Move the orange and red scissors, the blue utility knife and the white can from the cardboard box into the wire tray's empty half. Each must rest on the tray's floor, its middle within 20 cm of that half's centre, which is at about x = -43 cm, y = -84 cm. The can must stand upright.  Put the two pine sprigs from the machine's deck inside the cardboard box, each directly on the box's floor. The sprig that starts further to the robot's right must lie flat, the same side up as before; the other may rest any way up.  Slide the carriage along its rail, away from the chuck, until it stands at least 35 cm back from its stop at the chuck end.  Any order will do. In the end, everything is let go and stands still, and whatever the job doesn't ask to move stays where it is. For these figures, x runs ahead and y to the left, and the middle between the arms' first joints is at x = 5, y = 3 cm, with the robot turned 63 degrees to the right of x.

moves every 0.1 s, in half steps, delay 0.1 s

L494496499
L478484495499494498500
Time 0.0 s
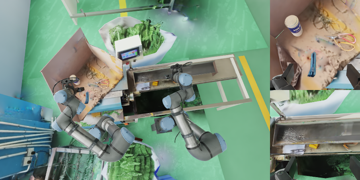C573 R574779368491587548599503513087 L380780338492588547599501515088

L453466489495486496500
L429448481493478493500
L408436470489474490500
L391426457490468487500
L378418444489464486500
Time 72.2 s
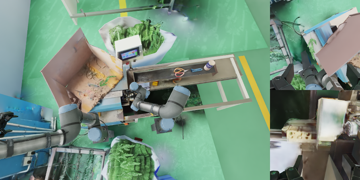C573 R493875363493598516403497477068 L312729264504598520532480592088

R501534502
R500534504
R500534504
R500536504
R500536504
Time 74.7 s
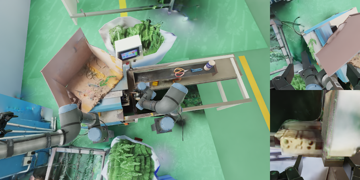C573 R512890368493599516403497477068 L312729264504598520532480592088

R525500503
R525500503
R528500504
R535500504
R534500505
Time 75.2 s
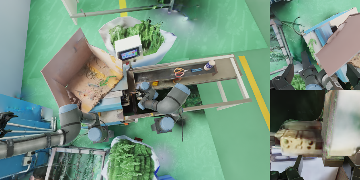C573 R519890369493599516403497477068 L312729264504598520532480592088

R535500504
R535500504
R535500504
R535500504
R525500503
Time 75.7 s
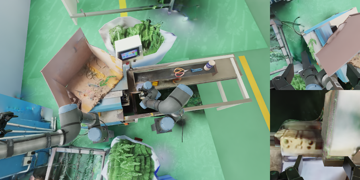C573 R526890370493599516403497477068 L312729264504598520532480592088

R525500503
R527500502
R535500504
R535500504
R535500504
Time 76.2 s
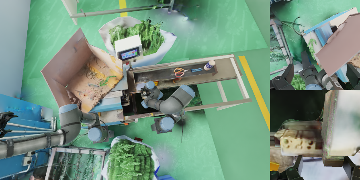C573 R532889371493599516403497477068 L312729264504598520532480592088

R535500504
R534500505
R535500504
R525500503
R524500501
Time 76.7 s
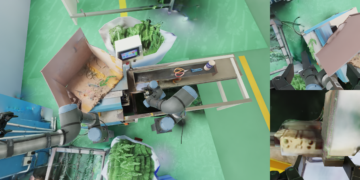C573 R540889372493599516403497477068 L312729264504598520532480592088

R525500503
R535500504
R535500504
R535498504
R534498502
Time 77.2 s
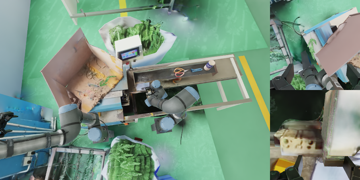C573 R546889373493599516403497477068 L312729264504598520532480592088

R534500502
R534500502
R525500503
R525500503
R527500502
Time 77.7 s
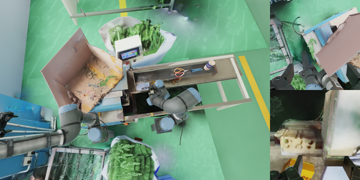C573 R553889374493599516403497477068 L312729264504598520532480592088

R535500504
R535500504
R535500504
R533500503
R533500503
